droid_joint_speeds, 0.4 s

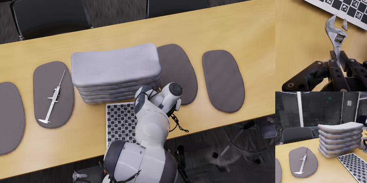R joints -24 -2 0 -145 20 143 27, 431 -153 85, 9 19 -98, 92 37 16, 15. Camera -5 -5 1299, 42 -5 -91, -7 -100 2

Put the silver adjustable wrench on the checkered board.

[0.25, -0.07, 0.44, -0.23, 0.01, 0.27, 0.96, 1.00]
